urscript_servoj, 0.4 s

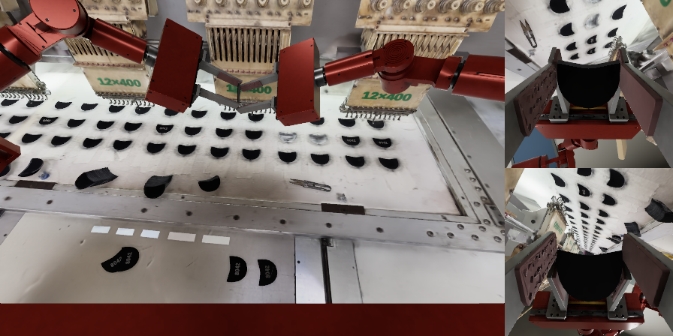R joints 6 79 -17 -64 155 27 96, 584 20 202, 24 86 -45, -93 7 -36, 52. L joints -3 75 -18 -67 -115 57 -122, 579 42 221, 13 -84 -53, 93 -8 35, 51. Torso joints 590. Base. Head 0 52. Camera 113 1 534, 62 0 -78, 0 -100 0
servoj([0.1005, 1.3730, -0.2998, -1.1201, 2.7033, 0.4654, 1.6718]) # right
rq_move(113) # right
servoj([-0.0489, 1.3041, -0.3064, -1.1768, -2.0102, 1.0021, -2.1260]) # left
rq_move(116) # left
set_torso([0.590])
set_base([0.000, 0.000, 0.0000])
set_head([0.0001, 0.9007])

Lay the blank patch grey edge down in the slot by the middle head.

rq_move(125) # right
servoj([-0.0489, 1.3041, -0.3064, -1.1769, -2.0090, 1.0021, -2.1260]) # left
rq_move(74) # left
set_base([0.000, 0.000, -0.0003])
